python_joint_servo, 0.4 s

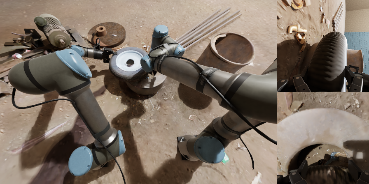R joints -58 -105 -100 -63 90 147, 554 -113 142, -1 1 -100, -91 42 1, 88. L joints -70 -131 -79 -96 27 39, 717 174 133, 8 -93 -35, 3 -35 94, 78. Camera 63 28 772, 44 -2 -90, -7 -100 -1
right.servo_j([-1.010, -1.841, -1.748, -1.097, 1.576, 2.566])
right.gripper.move(0.088)
left.servo_j([-1.218, -2.289, -1.388, -1.668, 0.473, 0.676])
left.gripper.move(0.078)

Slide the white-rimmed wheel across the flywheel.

right.servo_j([-1.011, -1.841, -1.749, -1.095, 1.576, 2.565])
left.servo_j([-1.211, -2.294, -1.374, -1.688, 0.476, 0.687])
left.gripper.move(0.063)
